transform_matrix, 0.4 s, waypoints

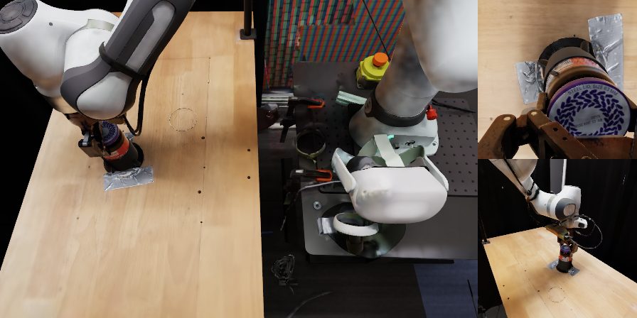R 668 113 99, 1 0 -100, -11 99 0, 71. Camera 326 463 725, 4 -45 -89, -100 -7 -1
matrix: -0.994 -0.105 0.005 0.668 -0.105 0.994 -0.003 0.113 -0.005 -0.004 -1.000 0.099; gripper: 0.071

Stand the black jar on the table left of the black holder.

matrix: -0.994 -0.110 -0.001 0.666 -0.110 0.994 0.002 0.121 0.000 0.002 -1.000 0.200; gripper: 0.032
